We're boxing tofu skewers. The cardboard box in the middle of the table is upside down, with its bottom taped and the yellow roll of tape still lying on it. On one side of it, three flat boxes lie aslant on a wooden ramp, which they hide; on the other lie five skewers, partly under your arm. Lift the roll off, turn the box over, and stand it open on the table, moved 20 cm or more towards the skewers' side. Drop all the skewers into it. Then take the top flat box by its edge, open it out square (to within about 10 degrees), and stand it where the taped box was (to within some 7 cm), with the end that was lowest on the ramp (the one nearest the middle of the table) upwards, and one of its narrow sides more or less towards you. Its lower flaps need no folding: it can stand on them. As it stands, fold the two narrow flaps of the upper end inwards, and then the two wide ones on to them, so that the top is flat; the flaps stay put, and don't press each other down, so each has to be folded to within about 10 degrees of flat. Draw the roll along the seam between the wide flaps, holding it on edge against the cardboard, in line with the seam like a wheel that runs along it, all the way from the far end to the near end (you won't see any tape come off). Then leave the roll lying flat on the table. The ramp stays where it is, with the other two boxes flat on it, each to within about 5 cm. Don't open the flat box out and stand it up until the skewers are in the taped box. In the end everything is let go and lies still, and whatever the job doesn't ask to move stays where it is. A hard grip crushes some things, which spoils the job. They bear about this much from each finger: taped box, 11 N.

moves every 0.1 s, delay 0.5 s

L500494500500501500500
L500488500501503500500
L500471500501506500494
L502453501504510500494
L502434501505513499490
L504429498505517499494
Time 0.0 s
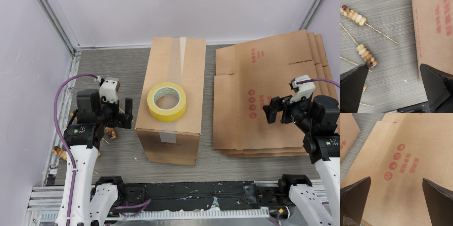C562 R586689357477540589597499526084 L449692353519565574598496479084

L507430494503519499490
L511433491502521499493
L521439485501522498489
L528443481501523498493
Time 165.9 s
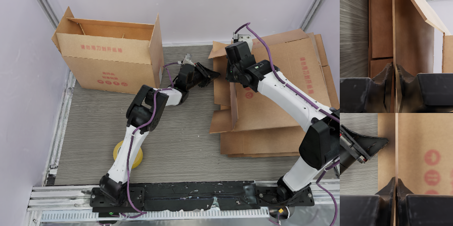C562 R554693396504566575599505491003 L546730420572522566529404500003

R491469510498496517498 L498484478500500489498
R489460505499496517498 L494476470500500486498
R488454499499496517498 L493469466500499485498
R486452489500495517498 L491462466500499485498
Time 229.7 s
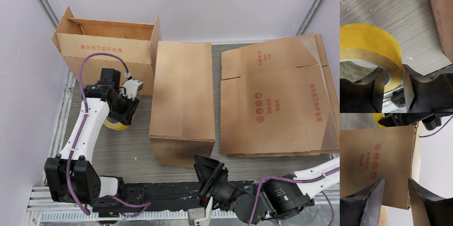C562 R511669299419521555492404526040 L453708353520593530588496452023

L490536477483494508490
L491538475484495507490
L492532473487496505490
L493525474489497504490
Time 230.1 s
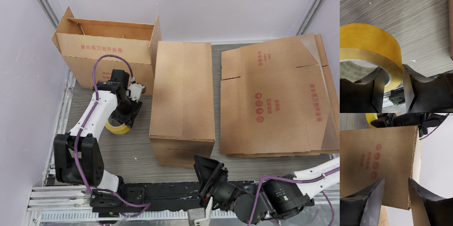C562 R511670299419522555492404526040 L451721355510598517591498459023

L494520476490497504490
L494517476490497503490
L494513474489497503490
L494510472489498503490
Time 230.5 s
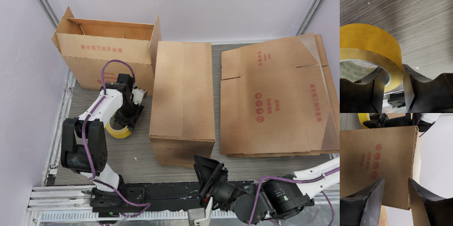C562 R511670299419522555492404526040 L450732355505599510592499462023

L493506472489498503490
L493504471488498504490
L493503470488498504527
L493503469487498504527
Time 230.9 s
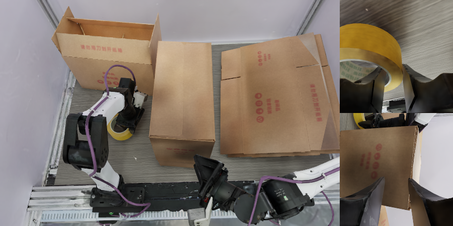C562 R511670299419522555492404526040 L450737356504599511593500463023

L493503469487498503525
L495503468487498502500
L496503468487498502500
L497502470487498502500
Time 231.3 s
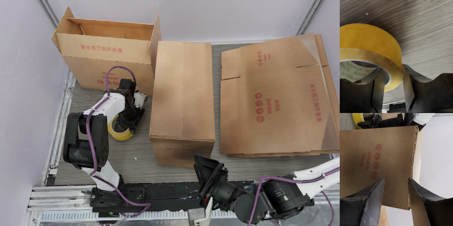C562 R511670299419522555492404526040 L450739356505599512593500463024

L497501473489499501500
L498495480491499501500
L499490483493500500500
L498478483493500500500
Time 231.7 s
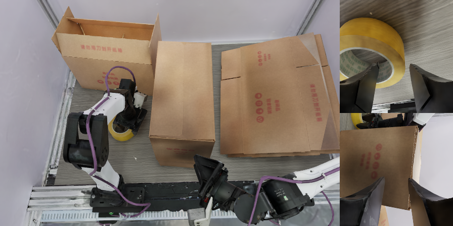C562 R511670299419522555492404526040 L449739357502599512593502463049

L498466483493500500500
L496453481497499499500
L495444482502498498500
L495451483503497497500
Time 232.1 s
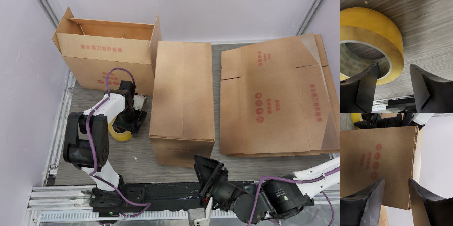C562 R511670299419522555492404526040 L449739353501600508593502464049

L494456487506496496500
L493464490507496496500
L494468490507496495500
L496470493508497495500
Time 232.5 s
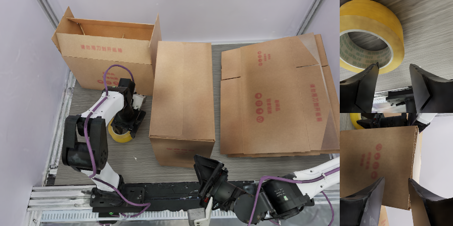C562 R511670299419522555492404526040 L448733350501600505593501464049

L497475495507498495500
L499480498505499496500
L500483499505499496500
L500483501505499497500
